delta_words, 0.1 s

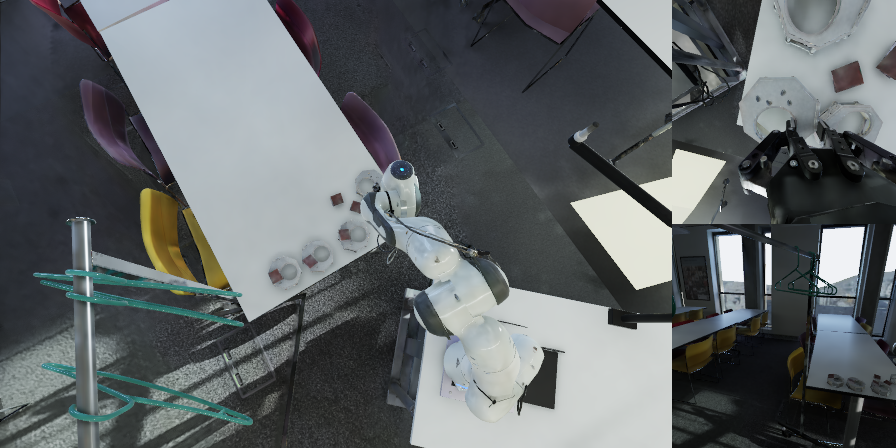R 190 1382 454, -2 100 3, -77 -3 63, 38. Camera 1442, 0 97 26, 100 0 0

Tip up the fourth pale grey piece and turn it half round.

R right 12 up 3 away 3 tipnear 2 cw 23 close 38
